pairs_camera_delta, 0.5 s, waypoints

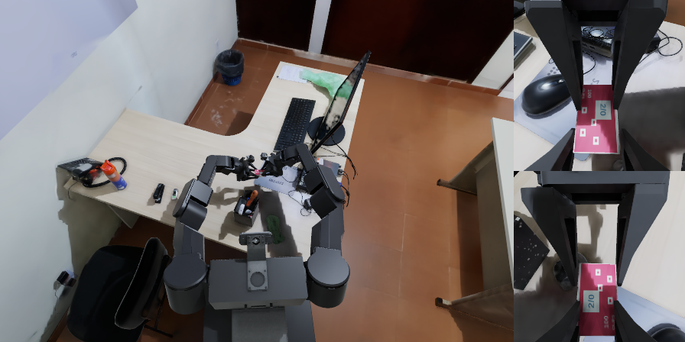R 31 5 1406, -71 44 55, -8 -83 55, 26. L -5 12 1410, 82 25 51, 8 84 -54, 37. Camera 1321, -1 -54 -84

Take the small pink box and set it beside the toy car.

R: position x=+0 y=+0 z=+0 rotation rx=+0.0 ry=+0.1 rz=+0.0 grip=-4 | L: position x=+0 y=-1 z=+0 rotation rx=+0.1 ry=-0.3 rz=+0.0 grip=-12
